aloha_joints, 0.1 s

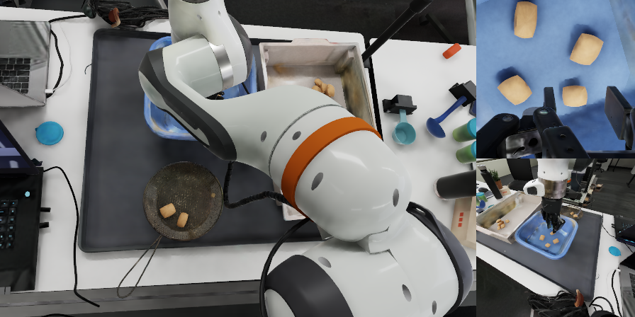R joints -1 33 20 -94 -17 127 47, 670 185 121, 3 -1 -100, 40 92 0, 41. Camera 299 200 855, 23 -16 -96, -3 -99 16
[-0.021, 0.574, 0.354, -1.636, -0.290, 2.220, 0.828, 0.47]

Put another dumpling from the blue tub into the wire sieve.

[-0.019, 0.721, 0.358, -1.456, -0.310, 2.156, 0.701, 0.47]
